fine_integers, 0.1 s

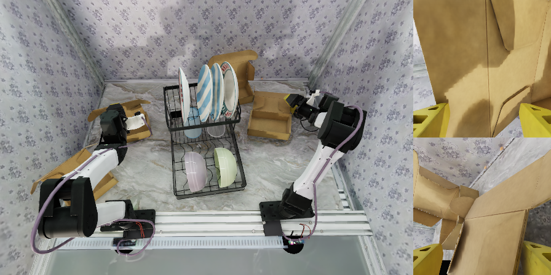R 479 -414 81, 80 53 -29, 1 -50 -86, 61. L 389 337 176, 91 23 -34, -34 -5 -94, 55. Camera -141 9 852, 50 -3 -86, -6 -100 -1
47893,-41380,8090,-19149,5384,-9640,6051,38885,33694,17567,-15714,12699,-8507,5471

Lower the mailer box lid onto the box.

47793,-41487,9034,-19092,4431,-10150,5986,37681,33714,18370,-16000,12544,-8454,5528
